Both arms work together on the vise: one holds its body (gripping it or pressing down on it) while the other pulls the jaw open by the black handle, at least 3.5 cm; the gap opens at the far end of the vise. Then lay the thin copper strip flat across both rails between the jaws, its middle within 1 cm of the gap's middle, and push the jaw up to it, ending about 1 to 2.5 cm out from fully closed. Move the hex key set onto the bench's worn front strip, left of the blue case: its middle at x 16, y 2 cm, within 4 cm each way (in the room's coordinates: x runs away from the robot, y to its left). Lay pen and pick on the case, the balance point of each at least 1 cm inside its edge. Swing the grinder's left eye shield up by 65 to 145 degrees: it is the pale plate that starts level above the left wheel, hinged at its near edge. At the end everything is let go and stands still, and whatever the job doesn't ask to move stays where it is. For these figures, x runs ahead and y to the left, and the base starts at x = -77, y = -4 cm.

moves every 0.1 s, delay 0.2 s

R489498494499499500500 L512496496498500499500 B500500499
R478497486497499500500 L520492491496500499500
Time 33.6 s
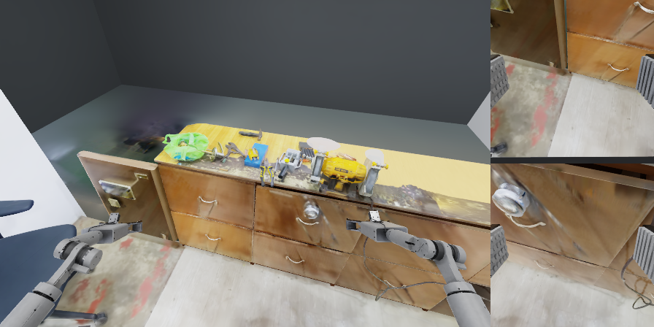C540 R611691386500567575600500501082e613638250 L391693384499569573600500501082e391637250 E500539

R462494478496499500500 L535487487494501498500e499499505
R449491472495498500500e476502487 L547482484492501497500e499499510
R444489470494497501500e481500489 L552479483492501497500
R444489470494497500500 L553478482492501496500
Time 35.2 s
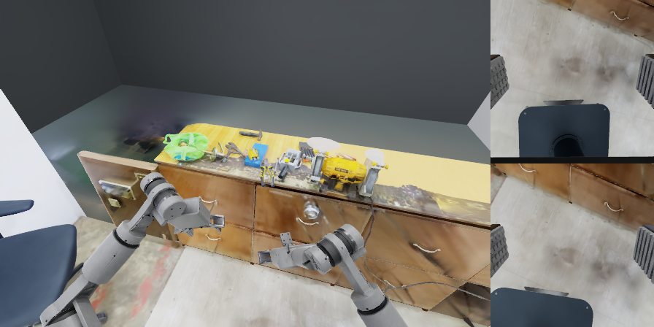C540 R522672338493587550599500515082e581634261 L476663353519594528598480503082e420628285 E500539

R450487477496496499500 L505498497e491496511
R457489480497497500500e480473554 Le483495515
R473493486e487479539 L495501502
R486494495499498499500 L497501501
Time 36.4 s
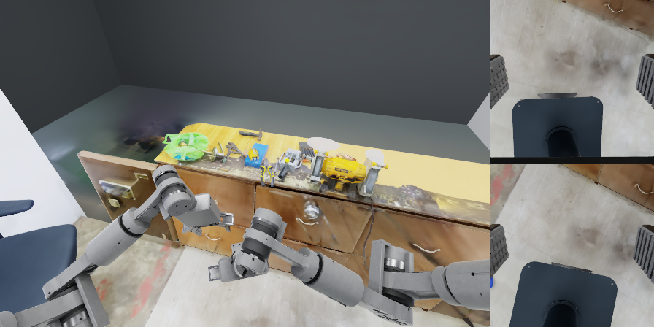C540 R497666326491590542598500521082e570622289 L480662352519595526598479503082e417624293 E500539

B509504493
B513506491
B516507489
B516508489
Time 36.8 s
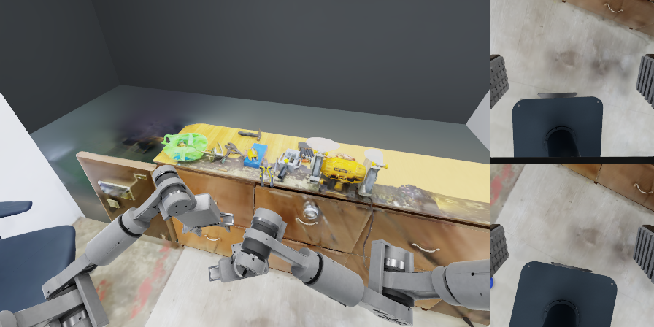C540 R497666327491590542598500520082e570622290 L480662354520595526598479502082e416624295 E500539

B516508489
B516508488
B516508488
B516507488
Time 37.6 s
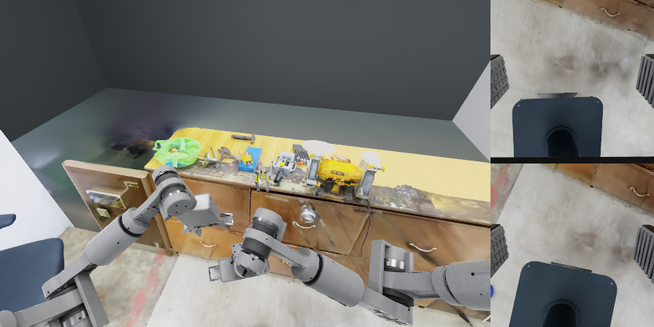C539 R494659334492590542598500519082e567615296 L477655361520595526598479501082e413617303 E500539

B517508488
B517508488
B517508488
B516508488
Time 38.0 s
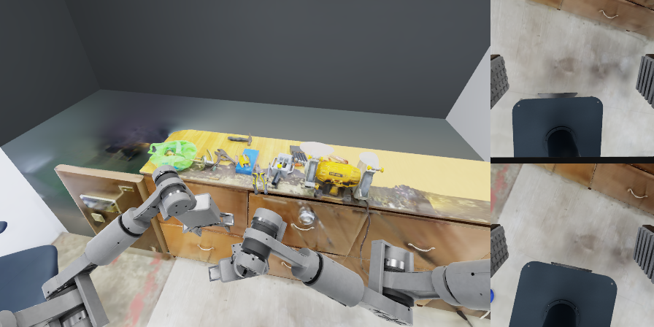C539 R496665327491590542598500520082e569621290 L479661354520595526598479502082e415623296 E500539

B516508489
B516507489
B516507489
B516507488
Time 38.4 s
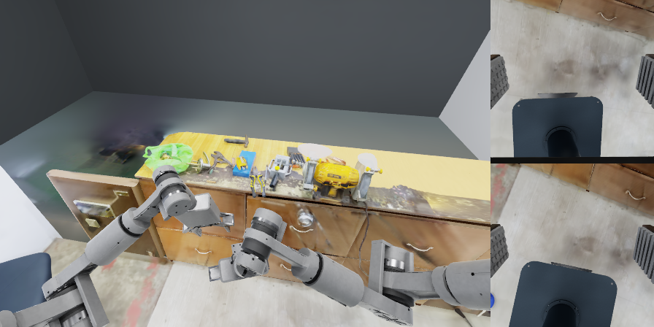C539 R494661331492590542598500519082e566616293 L477656358520595526598479501082e413619300 E500539

B516508488
B516508488
B516508488
B516508488
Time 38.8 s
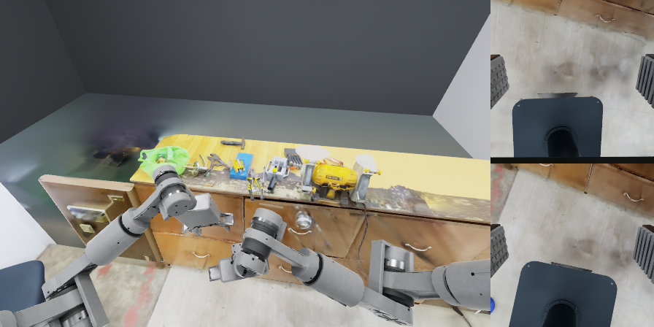C540 R495664330492590542598500519082e568619292 L478659357520595526598479502082e414622299 E500539

B516508488
B516508488
B516507488
B516507488
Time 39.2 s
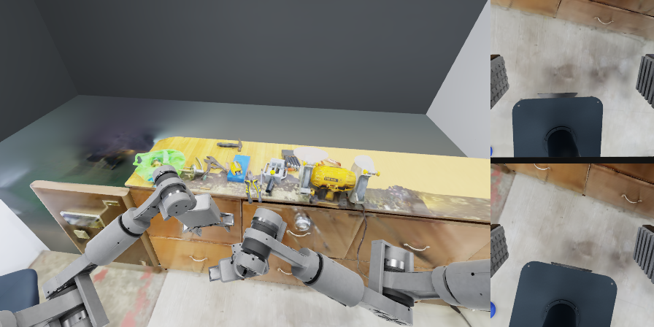C539 R496662331491590542598500520082e569617294 L478657358520595526598479502082e415620299 E500539

B516507489
B516508489
B516508489
B516508488
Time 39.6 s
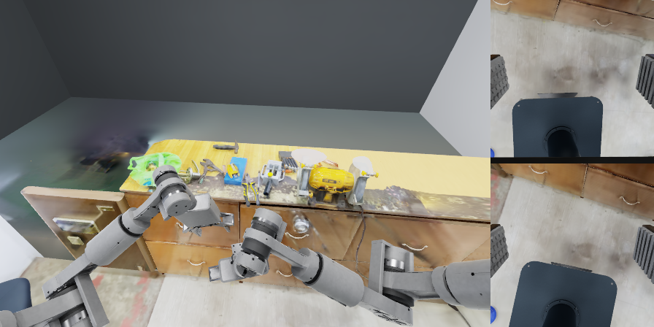C539 R492657331491590542598500520082e565613294 L475653358520595526598479502082e411615300 E500539

B516508488
B516508488
B516508488
B516508488
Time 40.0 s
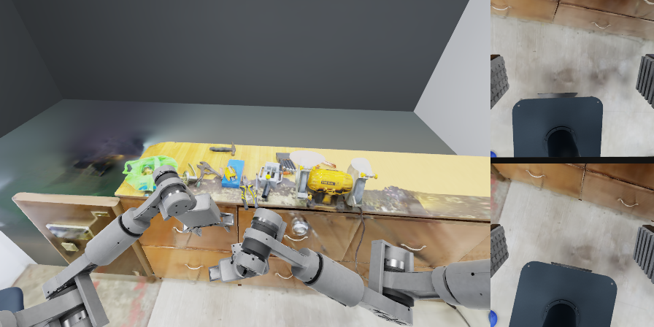C540 R495662330492590542598500520082e568618292 L478658357520595526598479502082e414620298 E500539

B516507488
B516507489
B516507488
B516508488
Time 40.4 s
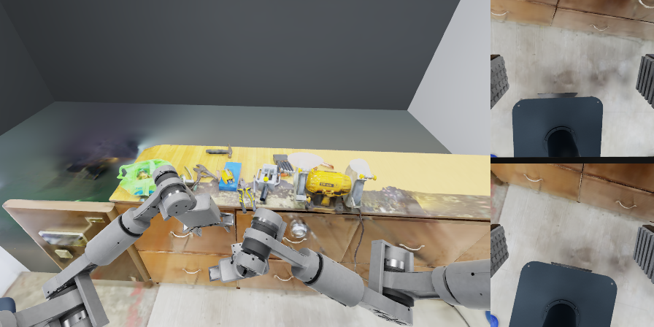C539 R499663331492590542598500519082e571619293 L482659358520595526598479501082e418621300 E500539

B516508488
B516508488
B517508489
B516508488
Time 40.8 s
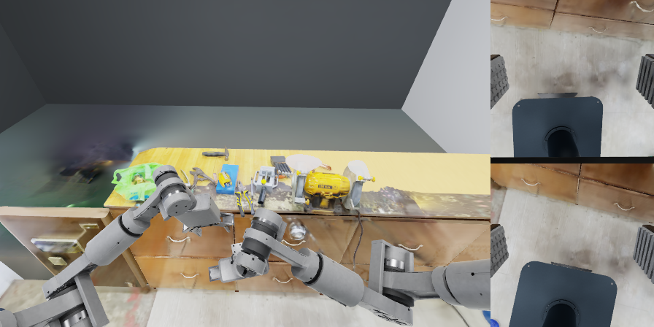C540 R495662329491590542598500520082e568617292 L477657356520595526598479502082e414620297 E500539

B516508488
B516508488
B516508488
B516508488
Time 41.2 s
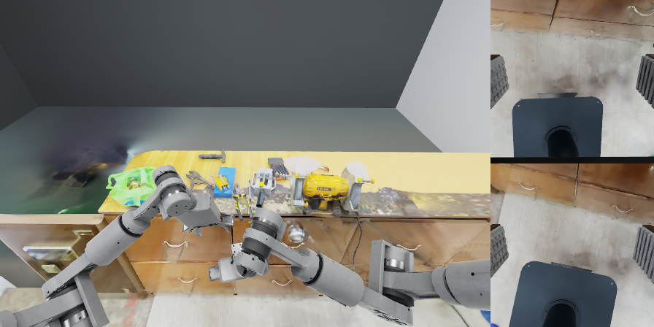C539 R491656331492590542598500519082e564611294 L474651359520595526598479502082e410614300 E500539

B516508488
B516507488
B516507489
B516507489
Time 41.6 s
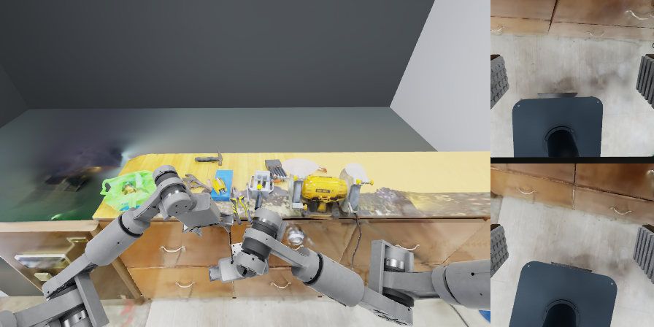C540 R495662331491590542598500521082e568617294 L478657358519595526598479503082e415620299 E500539

B516508488
B516508488
B516508488
B516508488
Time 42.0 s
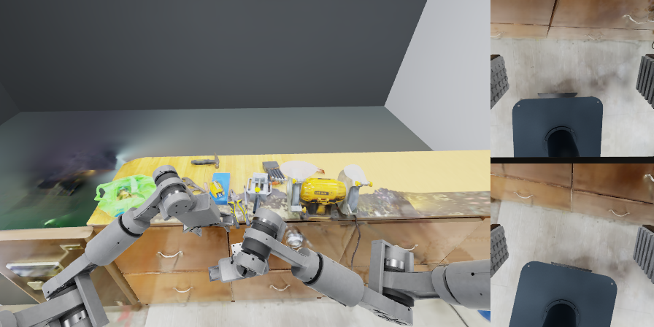C540 R494663330491590542598500520082e567619293 L477659357520595526598479502082e413621299 E500539

B516508489
B516508489
B516508488
B516508488
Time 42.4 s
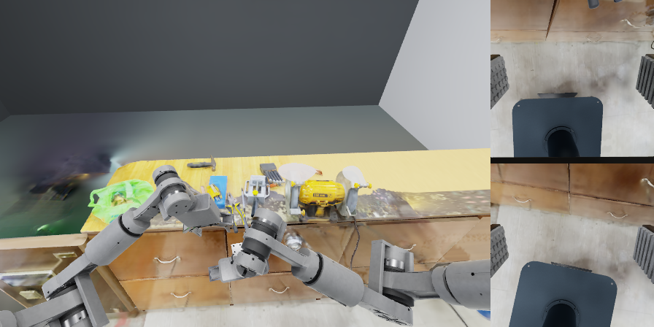C540 R496661331492590542598500520082e569616294 L479656358520595526598479502082e415619300 E500539

B516508488
B516507488
B516507489
B516507488
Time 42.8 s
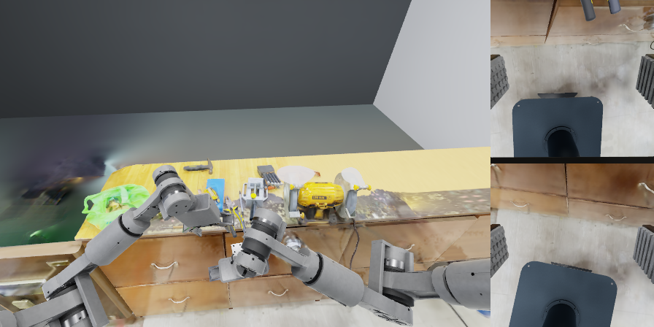C539 R494662330492590542598500519082e567617293 L477657357520595526598479502082e413619299 E500539

B516508488
B516508488
B516508488
B516508489
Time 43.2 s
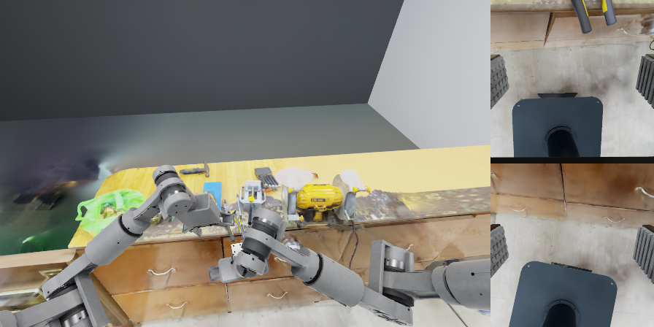C539 R494660331491590542598500520082e567615294 L477655358520595526598479502082e413618299 E500539

B516508489
B516508488
B516508488
B516508488
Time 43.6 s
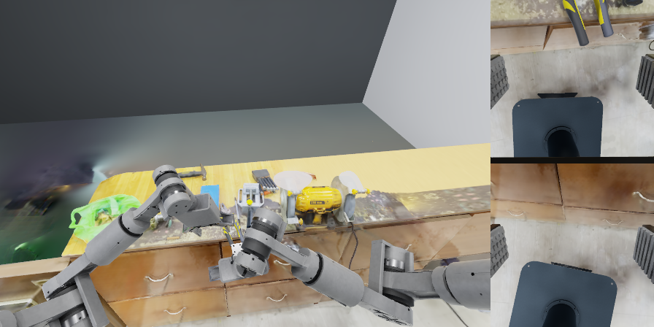C540 R494662331492590542598500519082e567618293 L477658358520595526598479501082e413620300 E500539

B516508488
B516508489
B516508488
B516507488
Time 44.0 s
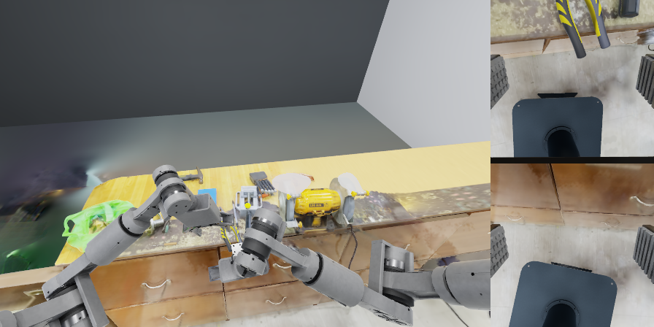C539 R494663329491590542598500520082e567619292 L477659356520595526598479502082e413621298 E500539

B516507488
B516507488
B516507488
B516507488
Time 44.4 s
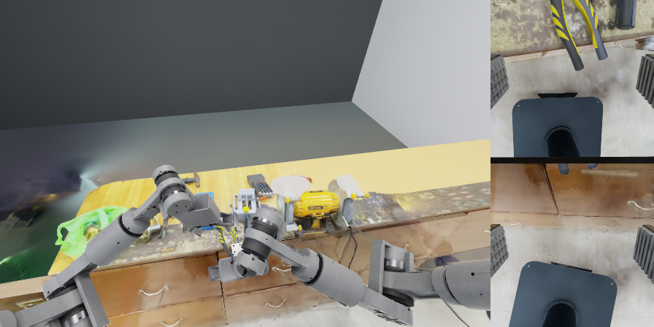C539 R495661332491590542598500521082e568616295 L477656359519595526598479503082e414619300 E500539

B516507489
B516507489
B516507489
B516507488
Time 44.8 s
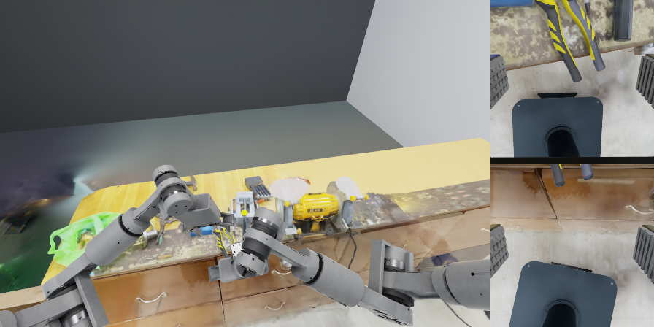C540 R493663330492590542598500518082e566619291 L476659357520595526598479500082e412621299 E500539

B516507488
B516507488
B517507488
B517507488
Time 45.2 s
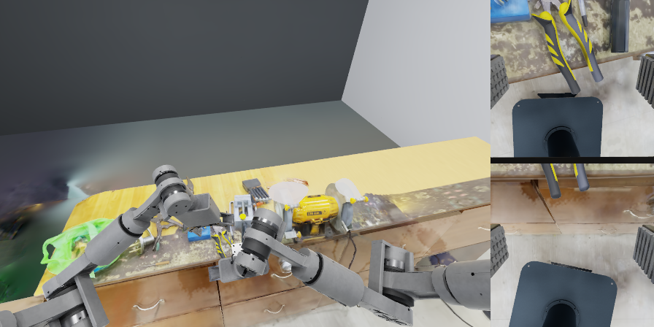C539 R499660334492590542598500520082e572615297 L482655361520595526598479502082e418617303 E500539

B517507488
B516507488
B516507488
B516507488
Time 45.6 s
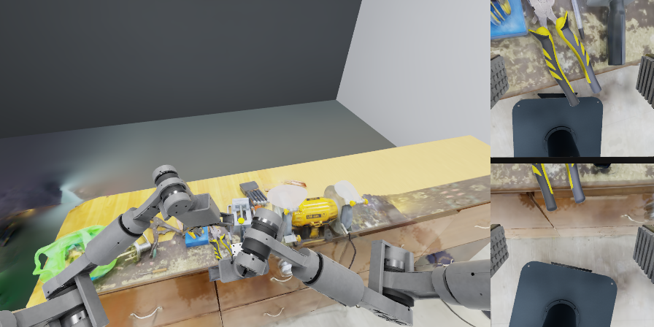C539 R494661333491590542598500520082e567617295 L477657360520595526598479502082e413619301 E500539

B517506488
B517506489
B517506489
B516507489
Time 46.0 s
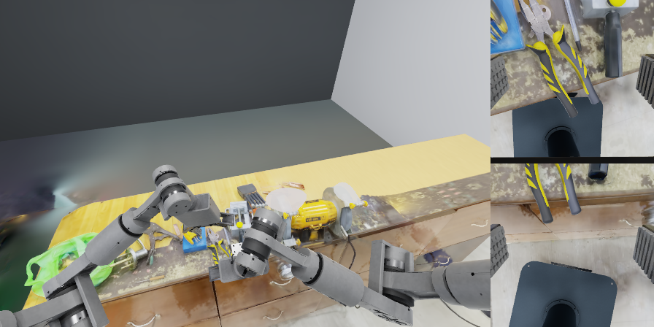C540 R490664331492590542598500519082e563619293 L473659358520595526598479502082e409622300 E500539

B516507488
B516507488
B516507488
B517507488
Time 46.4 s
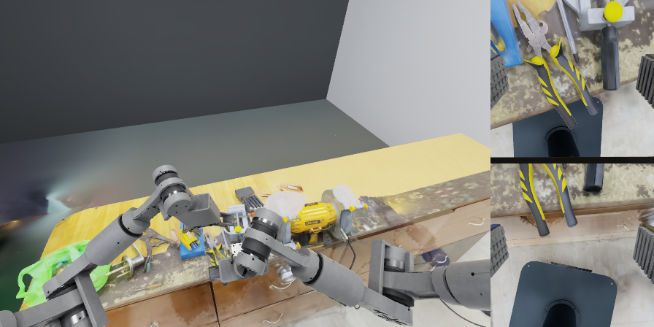C540 R489663332491590542598500520082e563619296 L472659359520595526598479502082e409621301 E500539

B517507488
B517507488
B516507488
B516507489
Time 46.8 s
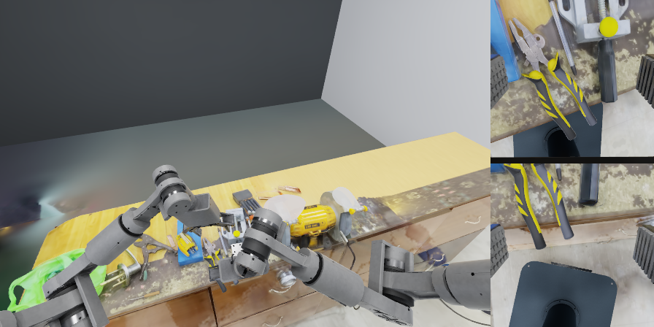C538 R494658332491590542598500520082e567613295 L476653359519595526598479503082e413615300 E500539

B516507489
B516507488
B512505492
B507503495
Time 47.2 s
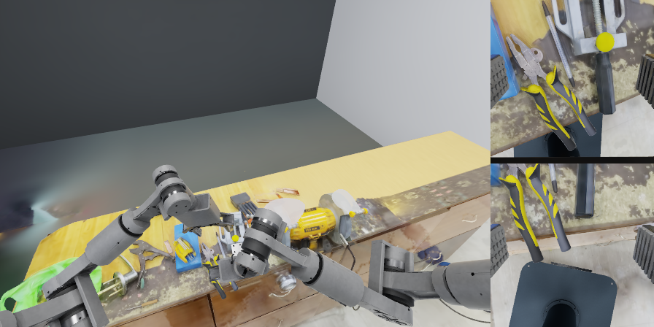C539 R495661329491590542598500520082e568617292 L478657357520595526598479502082e414619297 E500539

hold
hold
hold
hold
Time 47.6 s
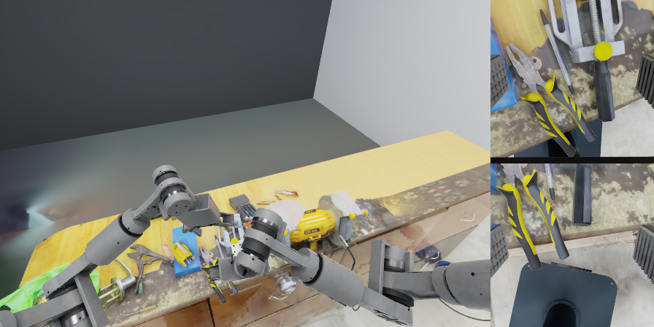C539 R493661332491590542598500520082e567617295 L476656359520595526598479502082e415617302 E500539

R501508506501500500491 L510508502494497503500
R501516513501501500491 L519516506489495507500
R503523518500501499482e511495516 L528520510487494509500e534465535
R504526522500501499489e513493521 L532524511485492510500e541453539
R505520520501501499490 L523517512488494509500
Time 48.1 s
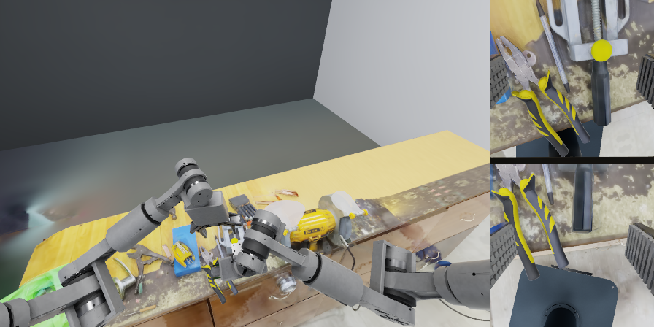C539 R493668338492590542598500519065e569616297 L485665361508599509599491513082e424608310 E500539

R504515513 L518510508492496506500
R502507506 L510504505496498503500
Re502496508 L501499504
Re502496507
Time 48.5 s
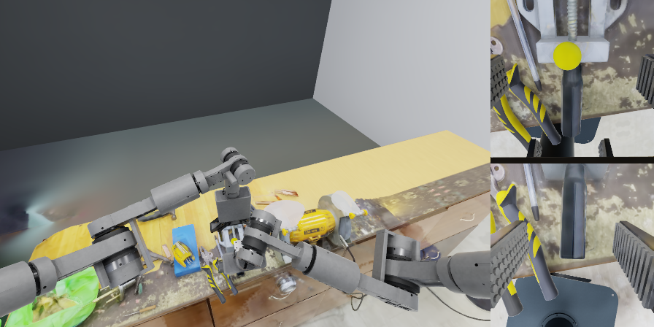C539 R494673343492590543598500518059e571615301 L491669364500600499598500519082e434596319 E500539

hold
hold
hold
R500509503500499500500 L499512499
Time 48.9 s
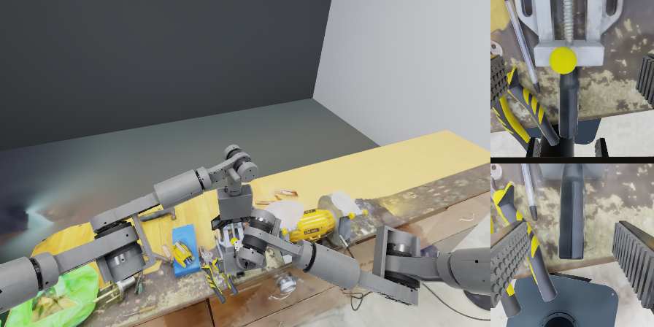C539 R494673342492590543598500518059e572614302 L491669364500600499598500519082e435595319 E500539

R500517505499498500500 L498524498501499499500
R501517506499499500493 L497524497
R501515506500499500493e505495510 L498521497
R501514505500499500487e504493513 L499519499e497498503
R501512507500500499493 L499518500e497496504
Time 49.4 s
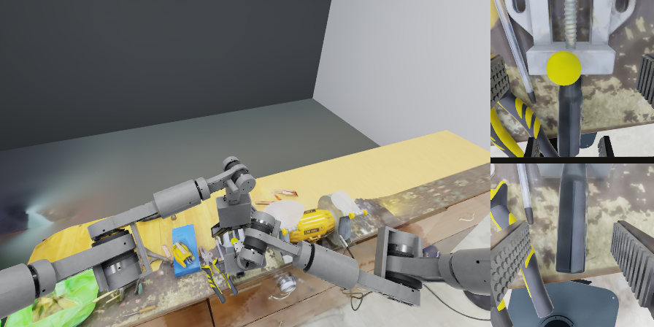C539 R494681345491590542598500521050e573614303 L491679363501600500598499520082e433597318 E500539

R500507504500500499468 L497509502501500501479
R501502501500500500473 L498502501500500501479
R500500500500500500483 L500501500500500500485
R500500500500499500493 L500500500500500500495
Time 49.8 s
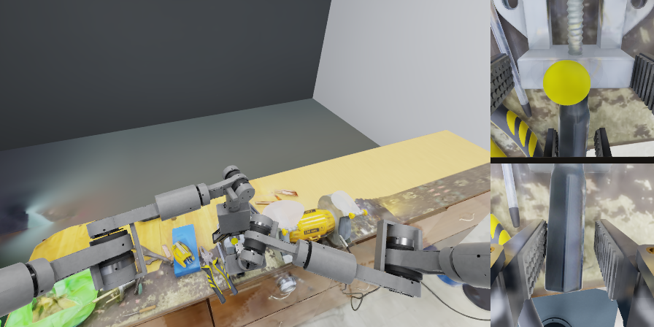C539 R494684346491591542598500520024e574613305 L491683363501600500598499521066e433597318 E500539

R500500500500499500493 L500500500500500500495
R500500500500499499493 L500500500500501500495
R500500500 L500501499500501500505
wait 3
R501500493
R503501486
R503501484
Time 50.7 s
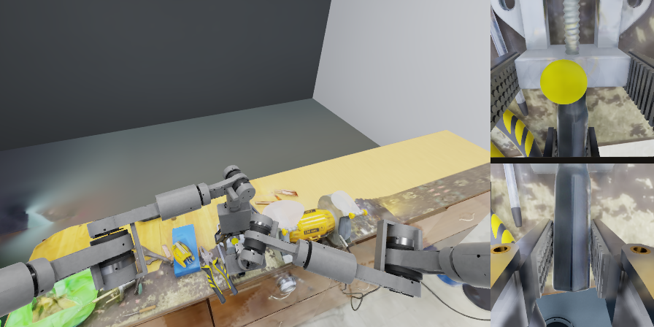C539 R495683345492590542598500520024e575614304 L491683363501600500598499521066e433597318 E500539

R503500484
R503500484e505498504
R503500484e504497506
R504500486
